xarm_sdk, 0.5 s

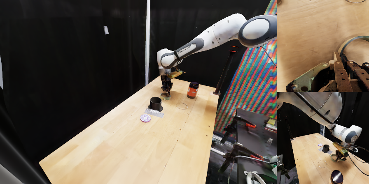R 664 -80 23, -30 5 -95, 18 98 -1, 4. Camera 365 680 498, 54 -67 -50, -78 -62 0
arm.set_servo_cartesian([663.6, -80.5, 22.5, -179.6, -17.9, 169.3])
arm.set_gripper_position(42)

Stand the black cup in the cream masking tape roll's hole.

arm.set_servo_cartesian([661.8, -79.6, 23.5, -180.1, -18.0, 169.4])
arm.set_gripper_position(235)
